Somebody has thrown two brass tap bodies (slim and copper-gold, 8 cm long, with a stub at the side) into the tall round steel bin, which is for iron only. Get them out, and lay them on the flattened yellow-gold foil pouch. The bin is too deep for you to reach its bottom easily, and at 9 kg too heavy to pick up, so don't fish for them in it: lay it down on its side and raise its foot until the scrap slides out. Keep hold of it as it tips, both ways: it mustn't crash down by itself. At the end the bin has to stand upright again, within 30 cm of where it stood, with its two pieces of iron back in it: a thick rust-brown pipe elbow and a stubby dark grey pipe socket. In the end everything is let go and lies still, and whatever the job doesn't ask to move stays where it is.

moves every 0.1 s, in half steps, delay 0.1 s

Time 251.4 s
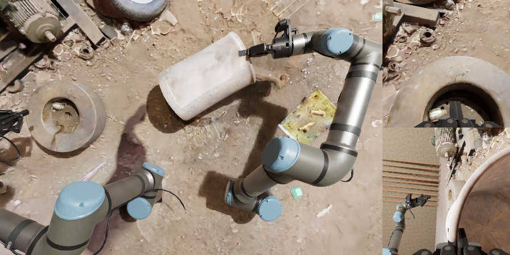C595 R540699307402517490516598508007 L322699249535581547582498442000

R523510513
R519506513
R523508513
R525508515
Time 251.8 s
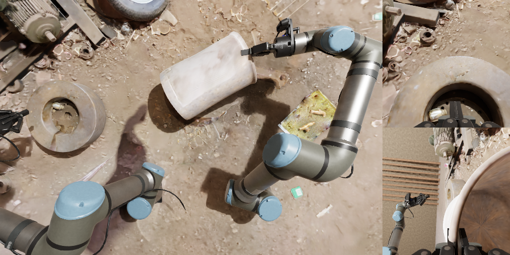C595 R544702309402517489516598508008 L322699249535581547582498442000

R525508513
R517502511
R510494507
R504490504
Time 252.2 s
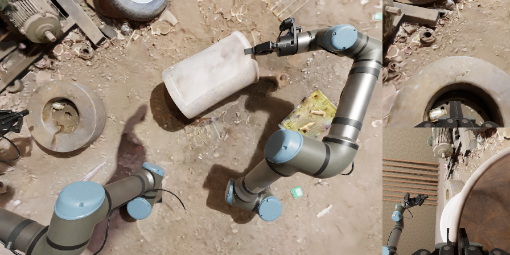C595 R546704310402517489516598508009 L322699249535581547582498442000

R502492504
R502492504
R502492504
R502492504
R502494502
R502494502
R502494502
R502494502
R502494502
R502494502
R502494502
R502492502
R473466489502502496492
R420418462504500494492
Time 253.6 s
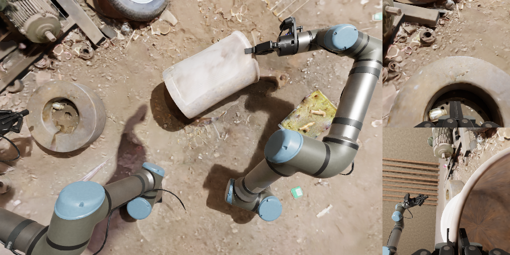C595 R546703310402517490516598508009 L322699249535581547582498442000

R500500500500500500492
R500500500500500500493
R535534518500502500493
R483480489500500498492
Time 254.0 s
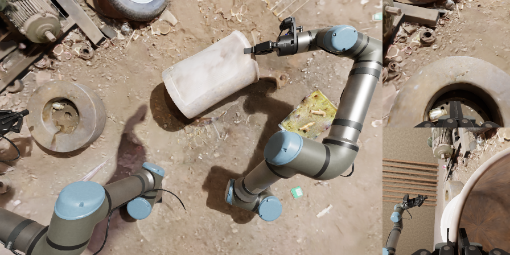C595 R546703310402518490517598508009 L322699249535581547582498442000

R477474487500502498491
R477468485498500498490
R484474491
R481468489
